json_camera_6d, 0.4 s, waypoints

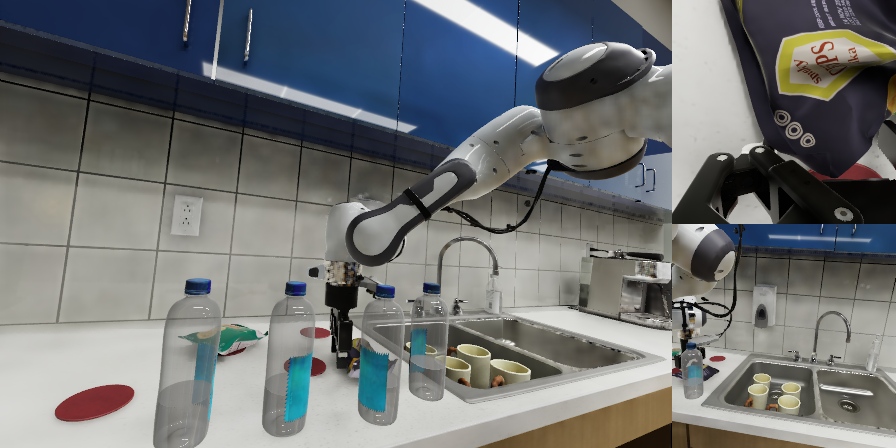R 5 299 603, -5 100 -6, 15 -5 -99, 75. Camera 271, 8 -99 6
{"arm": {"position": [0.005, 0.299, 0.603], "rotation": [0.987, 0.063, 0.149, 0.153, -0.052, -0.987], "gripper": 0.075}}

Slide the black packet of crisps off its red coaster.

{"arm": {"position": [0.003, 0.292, 0.597], "rotation": [0.983, 0.093, 0.158, 0.163, -0.052, -0.985], "gripper": 0.075}}
